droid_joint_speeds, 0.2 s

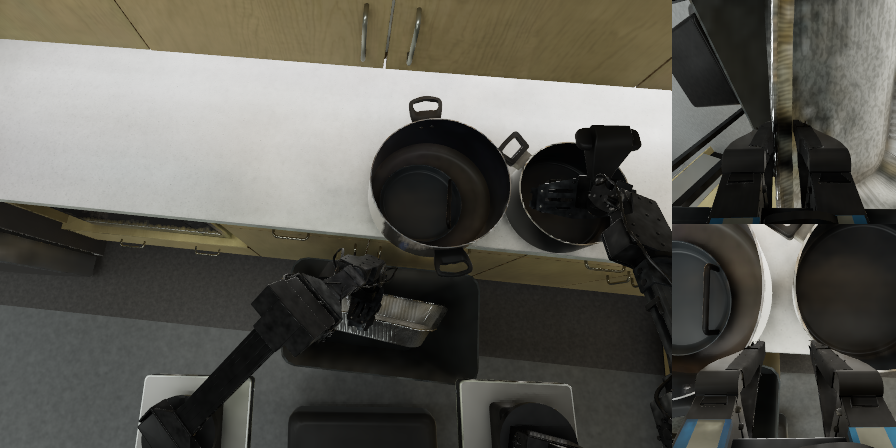R joints -12 4 24 10 38 -19, 417 -366 256, 39 0 -92, -4 -100 -1, 35. L joints -49 63 -5 -24 60 -95, 180 -31 -45, -56 5 -82, 75 -38 -54, 13. Camera 181 12 970, 25 3 -97, 1 -100 -3

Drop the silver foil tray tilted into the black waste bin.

[0.00, 0.00, 0.00, 0.00, 0.00, 0.00, 0.54, -0.02, 0.14, -0.09, 0.00, -0.06, -0.02, 0.86]
